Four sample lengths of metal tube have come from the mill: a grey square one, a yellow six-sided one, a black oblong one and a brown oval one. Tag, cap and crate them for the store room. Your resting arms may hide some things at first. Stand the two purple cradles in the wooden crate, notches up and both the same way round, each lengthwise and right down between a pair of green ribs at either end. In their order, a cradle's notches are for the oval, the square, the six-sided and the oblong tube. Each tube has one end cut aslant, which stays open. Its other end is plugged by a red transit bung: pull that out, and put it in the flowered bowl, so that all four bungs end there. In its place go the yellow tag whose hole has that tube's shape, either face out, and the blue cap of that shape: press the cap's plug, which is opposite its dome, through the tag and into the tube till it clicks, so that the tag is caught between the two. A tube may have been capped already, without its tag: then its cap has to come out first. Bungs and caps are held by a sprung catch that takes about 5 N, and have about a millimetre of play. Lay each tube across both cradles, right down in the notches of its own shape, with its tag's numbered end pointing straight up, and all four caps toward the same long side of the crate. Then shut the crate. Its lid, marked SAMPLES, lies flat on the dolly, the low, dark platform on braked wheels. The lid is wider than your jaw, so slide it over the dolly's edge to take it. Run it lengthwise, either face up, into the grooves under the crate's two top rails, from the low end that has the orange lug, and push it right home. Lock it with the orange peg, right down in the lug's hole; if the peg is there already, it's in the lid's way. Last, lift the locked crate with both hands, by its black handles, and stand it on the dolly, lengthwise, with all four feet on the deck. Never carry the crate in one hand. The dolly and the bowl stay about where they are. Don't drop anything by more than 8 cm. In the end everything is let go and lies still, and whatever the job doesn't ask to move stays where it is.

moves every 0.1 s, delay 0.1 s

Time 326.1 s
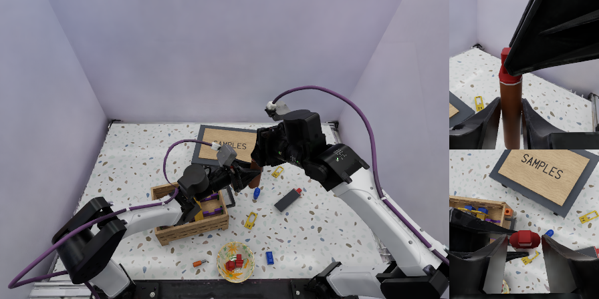C552 R527640356457555572590514542042 L529653352587486547544480412022

R500502500
hold
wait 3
R500501500500500500460
R500501499499500500460
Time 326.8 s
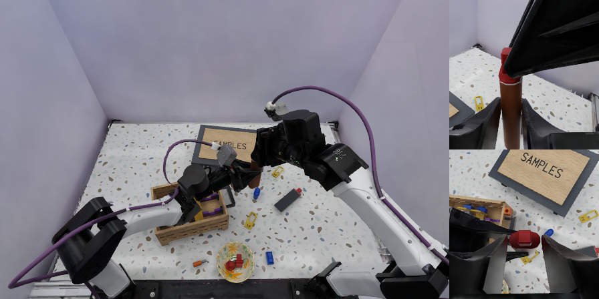C552 R527640356458555572590514542034 L529653352587486547544480412022

R500501500499501500474
R500501499499500500484 L500497500
R499500500500500501486 L500497500
R500500500500500501486 L500497500
